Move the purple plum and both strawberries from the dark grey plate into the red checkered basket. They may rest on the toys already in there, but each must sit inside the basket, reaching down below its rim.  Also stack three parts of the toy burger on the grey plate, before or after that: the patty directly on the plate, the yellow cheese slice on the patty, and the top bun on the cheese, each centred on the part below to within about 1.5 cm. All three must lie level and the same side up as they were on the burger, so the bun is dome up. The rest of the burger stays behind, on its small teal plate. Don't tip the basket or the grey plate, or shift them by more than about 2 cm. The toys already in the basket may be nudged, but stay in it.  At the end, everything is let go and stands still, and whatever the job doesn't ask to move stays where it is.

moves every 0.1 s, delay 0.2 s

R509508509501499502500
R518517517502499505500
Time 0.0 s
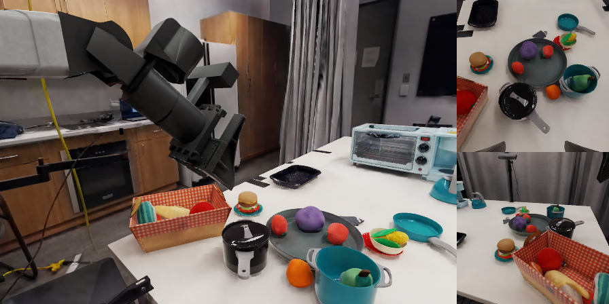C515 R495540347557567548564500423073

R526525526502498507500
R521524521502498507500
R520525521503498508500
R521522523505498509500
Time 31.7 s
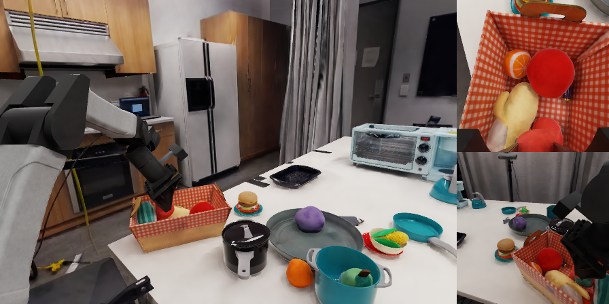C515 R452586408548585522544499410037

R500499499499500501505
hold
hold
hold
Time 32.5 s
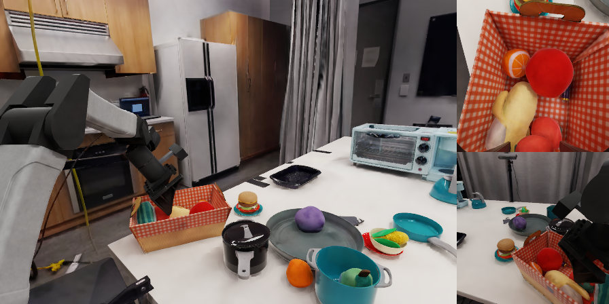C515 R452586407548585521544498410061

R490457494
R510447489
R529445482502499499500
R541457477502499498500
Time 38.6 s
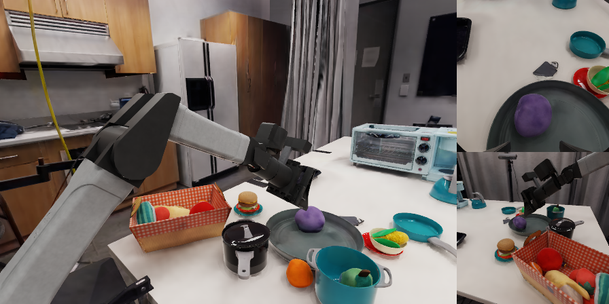C515 R545580398570557544554499416061

R519514513500500501507
R519512511
R517507507
R520502510
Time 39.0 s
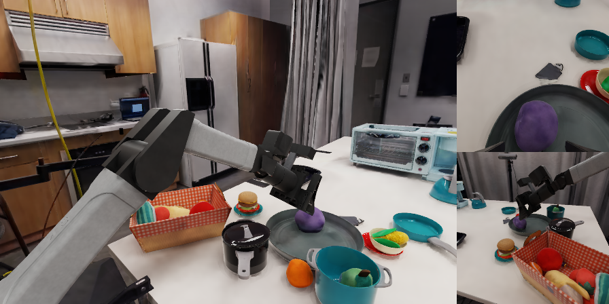C515 R550587403569558544554500416075

R515507506
R509511502
R504511499497500502500
R503510498498500502500
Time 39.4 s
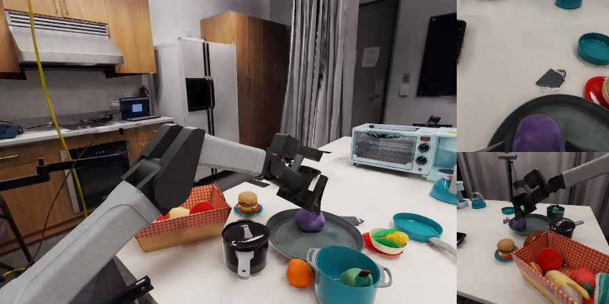C515 R556589407570556545554501416075

R502506498
R503503499
R504503499
R505504500
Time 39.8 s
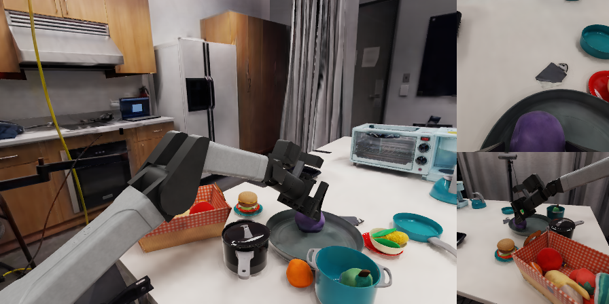C515 R556593406569558544554500416075

R505505500
R505501501
R505496501
R506493502
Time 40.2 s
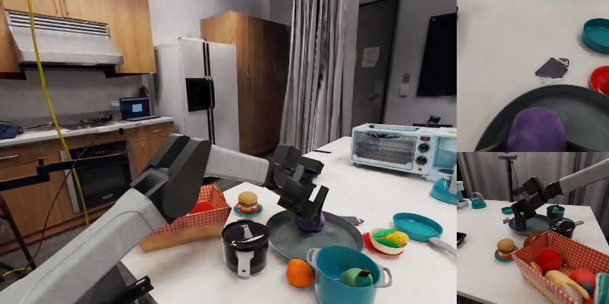C515 R555596406568560543554500416075

R506492501
R506492501
R506492501
R506492502
R504493502
R502497501
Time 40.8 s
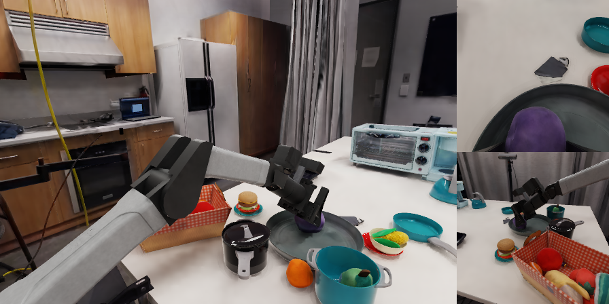C515 R556596406568559543554500416075

hold
hold
R499502500
R499502500
R499502500
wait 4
R499501500499500500460
R499501500499500500460
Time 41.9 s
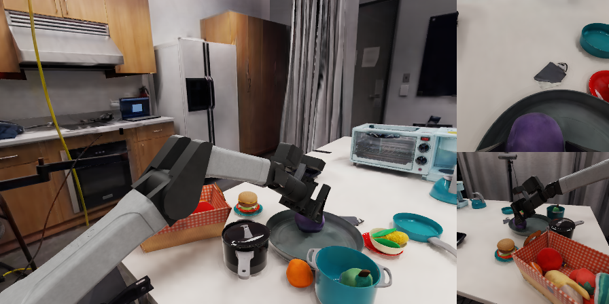C515 R557595406569558544553500416075

R499501500499500500460
R499500500500500500460
R499500500500500500460
R499500500500500500460
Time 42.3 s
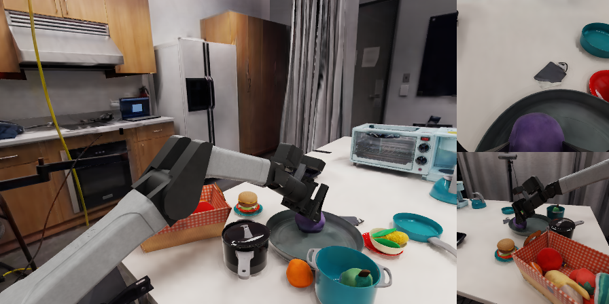C515 R557595406569558544554500416059

R498486500
R496472500
R490463499
R486453499
R481447498
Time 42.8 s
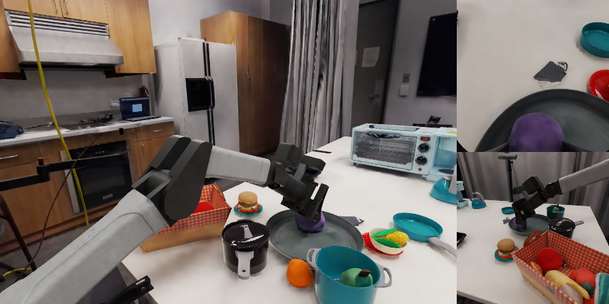C515 R557595406568559543554500416059

R476441498501501499490
R471440499501501500490
R468444499
R464450496500501502490
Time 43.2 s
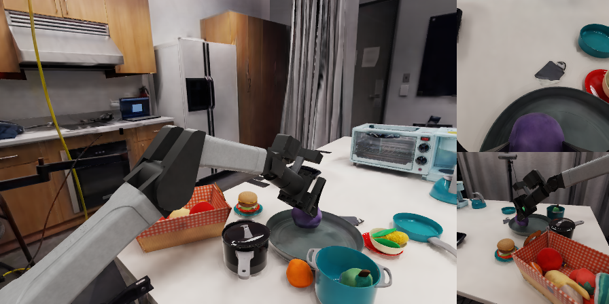C515 R552586405567560543555499416059

R461455493499502504490
R457454491498503505490
R452454490498503505490
R449455489497503506490
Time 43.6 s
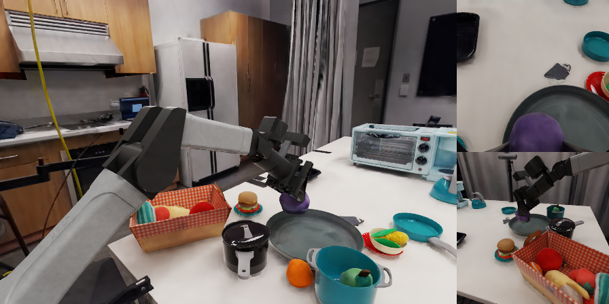C515 R543577406565563543557499418059

R449456489498503506490
R452460489498504506490
R452465486497504506490
R451468485496504507490
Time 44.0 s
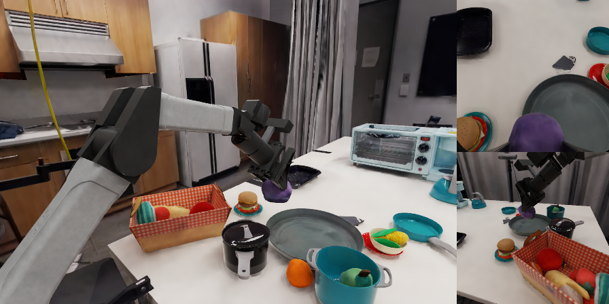C515 R530569406561567543558499418059

R450469484496504507490
R448469484496504507490
R447468484496504507490
R448468484496504506490
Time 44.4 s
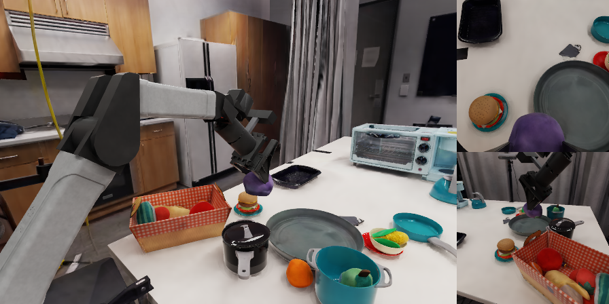C515 R516563405556573539558499419059

R448470484497504506490
R449469485498504505490
R450468486498505505490
R449472485498505505490
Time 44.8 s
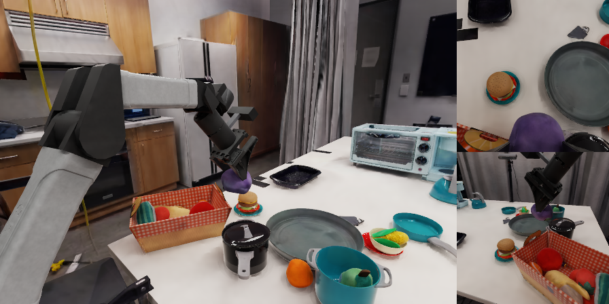C515 R501560404550579535559498420059

R449476485498505504490
R450478486499505504490
R452485486500505503490
R454494485499505504490
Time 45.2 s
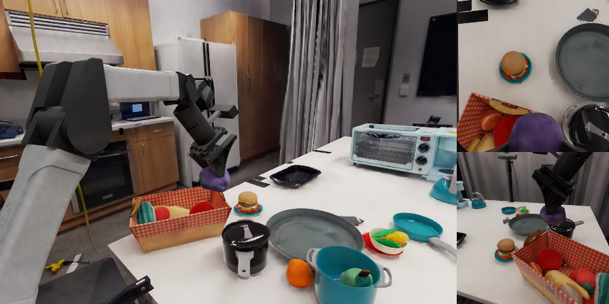C515 R487558404546583532560498420059

R456502485498505503490
R464510489499505502490
R471516492501505501490
R478516496504505500490
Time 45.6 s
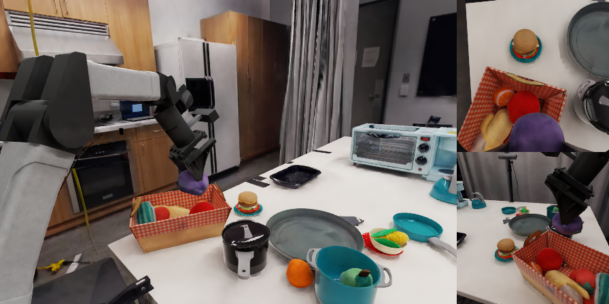C515 R473562402542586529560497420059

R489503501507505498490
R496497507509505497490
R500494510511505496490
R501497508510504496490
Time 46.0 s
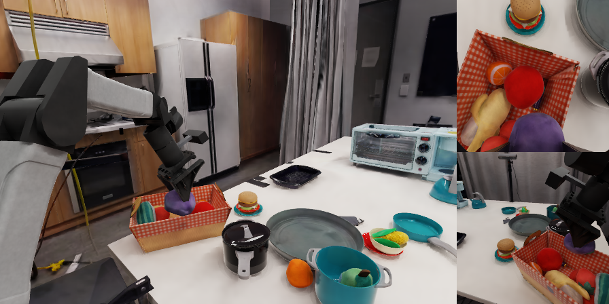C515 R465573399539590522560494420059

R499499505508504497490
R499493506508503497490
R501490506507503497490
R502491505507503497490
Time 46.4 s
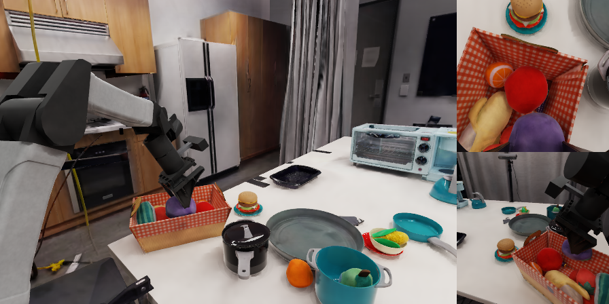C515 R465579400540589524559495419059

R502493504506503497490
R502495502505503497490
R503495501505503497490
R503496502505503498490
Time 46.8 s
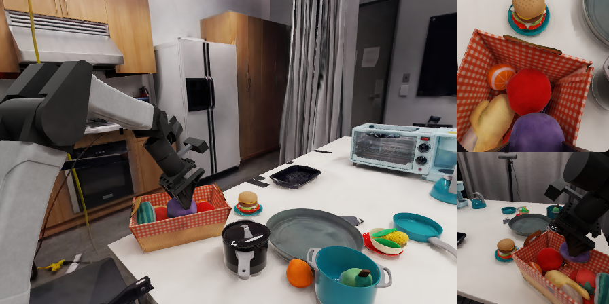C515 R465580401540588526559497419059

R502494501504503498490
R502491501504503498490
R502490501504503498490
R502490500504503498490
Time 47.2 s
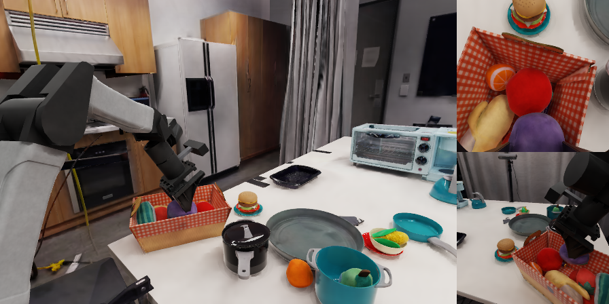C515 R466582401541587527559497419059

R502490500503503498490
R501491500503503498490
R502491499503503498490
R501491499503502499490
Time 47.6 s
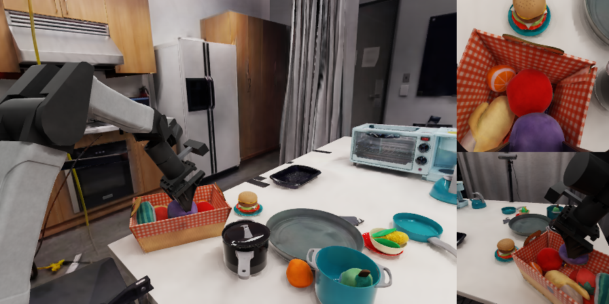C515 R466582402541587527558497419059

R500491500503501499490
R501491502
R500494502
hold
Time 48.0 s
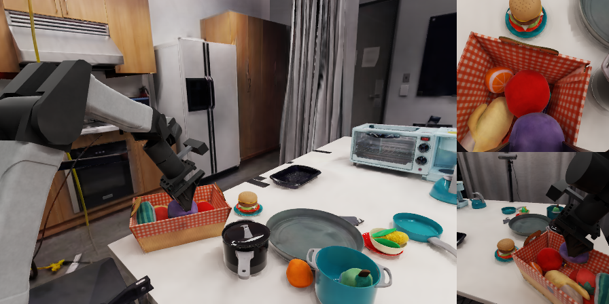C515 R466580401542586527557498418059

hold
hold
hold
R499501500499500500516
R499501500499500500516
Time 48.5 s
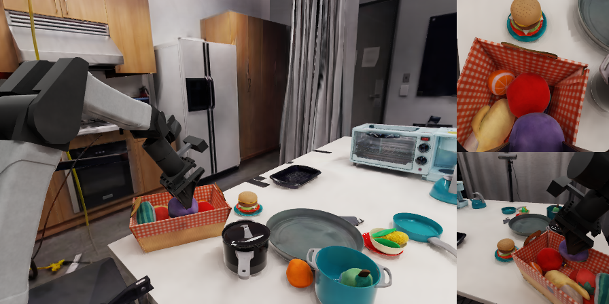C515 R466579401543586529556499417059

R499501500499500500516
hold
hold
hold
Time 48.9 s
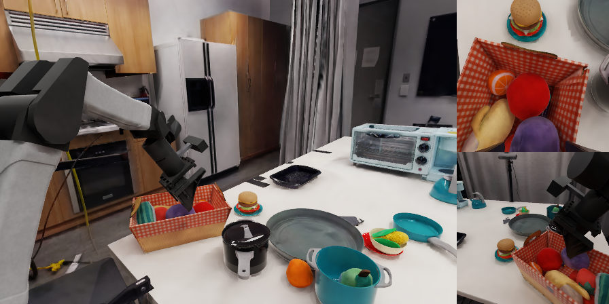C515 R466579402543586529557499417075

hold
hold
hold
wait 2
R500502499
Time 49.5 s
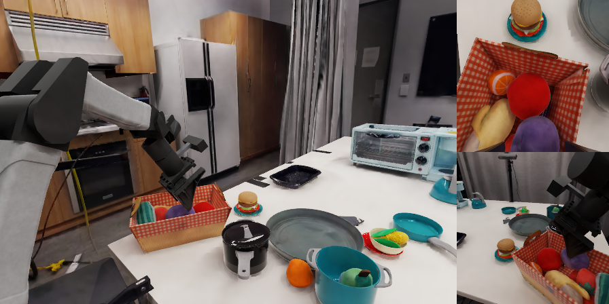C515 R466579402543585529556499417075

R500503499
R500503499
R500503499
R500503499
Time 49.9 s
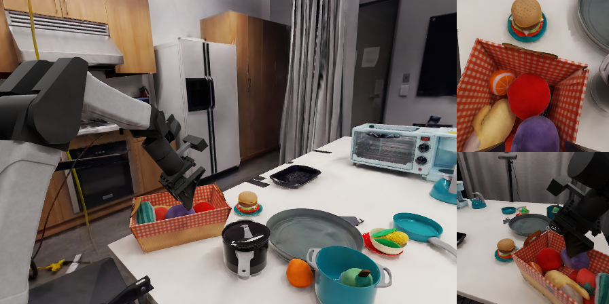C515 R466579402543586529556499417075

R500502500
R500503500
R500503500
R500502500
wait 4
R496479497
R492457495
R512448500502497499500
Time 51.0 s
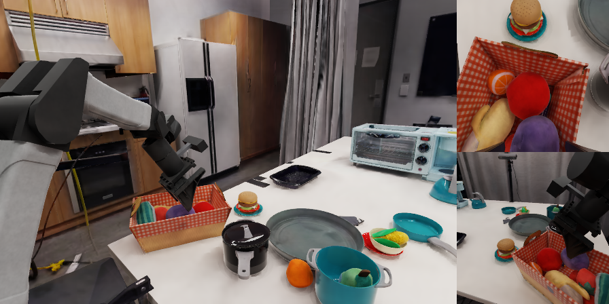C515 R466579401543586528556498417075

R532447505505494499500
R543461505507488498500
R549476503507482497500
R533492500504483498500
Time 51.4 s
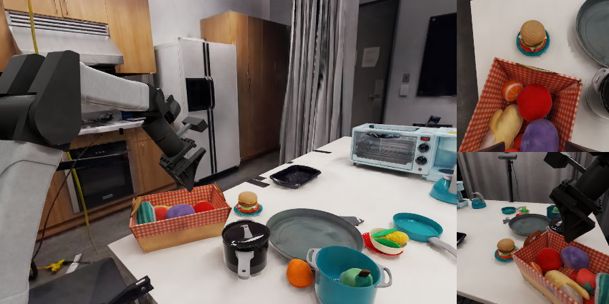C515 R472562406544583535559503419075

R525491509508479497500
R524490515512476496500
R526489518515472495500
R533485517517472494500
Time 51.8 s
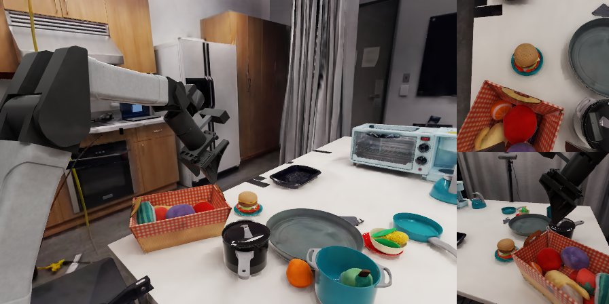C515 R483562405541581541567504426075

R536482518519472493500
R533481520520471492500
R529486521520470491500
R526493521518470491500
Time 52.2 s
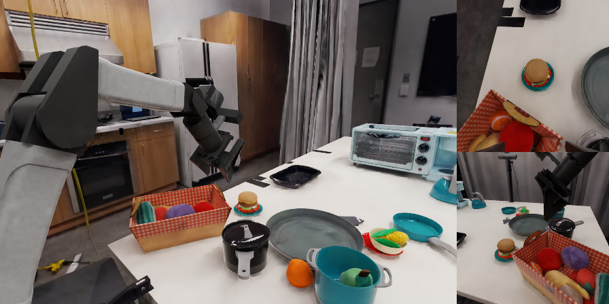C515 R494560408531573561582511445075

R526501520517470492500
R526507519516470492500
R527506519517470492500
R528500520519470491500
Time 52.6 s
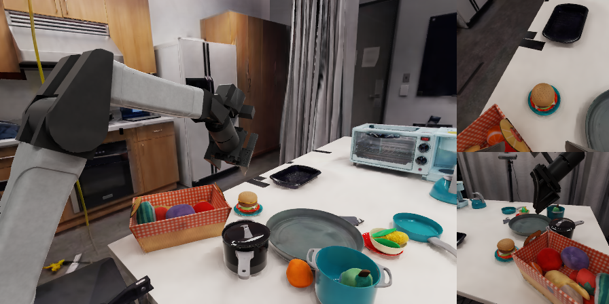C515 R503562412517562576593514467075

R528496522521470489500
R527497522522471489500
R524507520522471489500
R521516519521471490500
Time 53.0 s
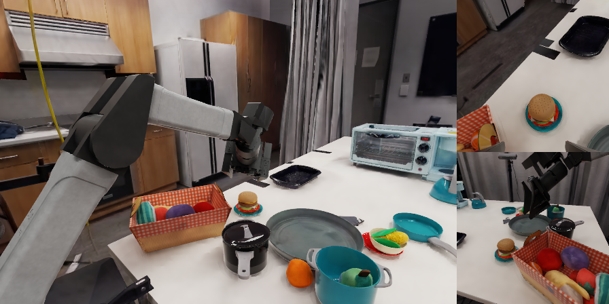C515 R511567417502552585598515489075

R515525515518475491500
R510526512515479491500
R506520509513483492500
R503512509512488492500
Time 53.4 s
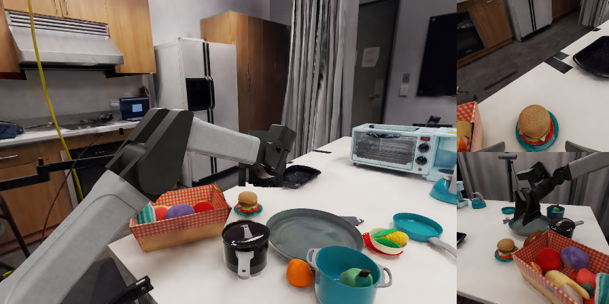C515 R518577422484539590599512513075

R503505508510492492500
R503503506509495493500
R502507505507496494500
R500512503505497496500
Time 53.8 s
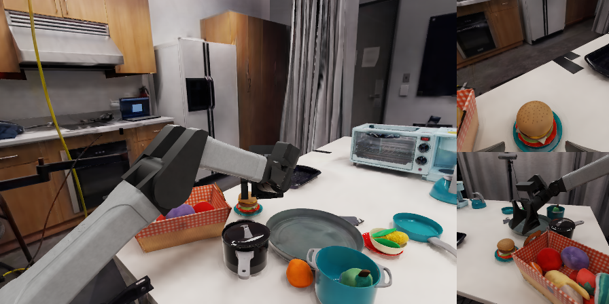C515 R518584424476534591597508522075

R498516500503497498500
R498517499502497499500
R498516499502497499500
R497515499502497499500
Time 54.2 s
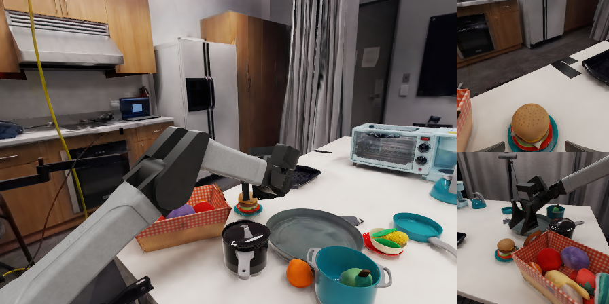C515 R519585425477532592597504523075

R497515499502497498500
R496512499502497498500
R497510499502497498500
R497509499502497498500
